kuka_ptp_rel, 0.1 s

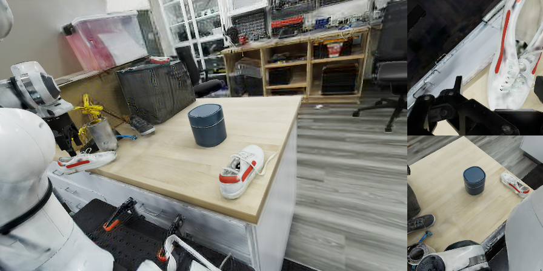R joints 25 14 31 -134 -12 146 108, 288 439 109, -1 3 -100, 70 72 2, 87. Camera -21 -418 431, 72 52 -47, 48 -85 -21

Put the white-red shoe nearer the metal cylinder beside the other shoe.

PTP_REL {A1 1.14, A2 0.86, A3 -0.40, A4 1.37, A5 -0.50, A6 -0.64, A7 1.51}
GRIP(87.2)
